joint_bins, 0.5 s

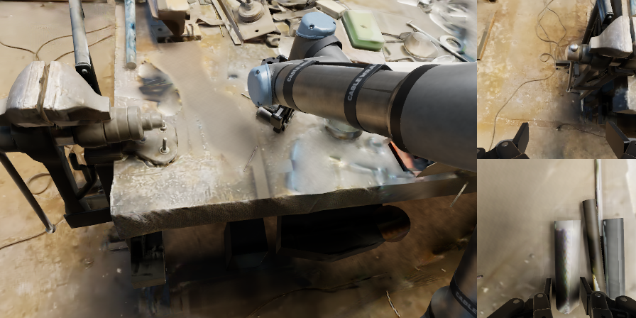R joints -85 -116 -101 -54 90 -33, 607 -391 12, 0 0 -100, 62 -79 0, 36. L joints -45 -53 -111 -86 70 41, 375 366 369, 46 -3 -89, 1 -100 3, 87. Camera 76 0 699, 52 -28 -81, -29 -95 14

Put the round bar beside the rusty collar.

128 129 127 130 128 128 0 128 128 128 128 128 128 254
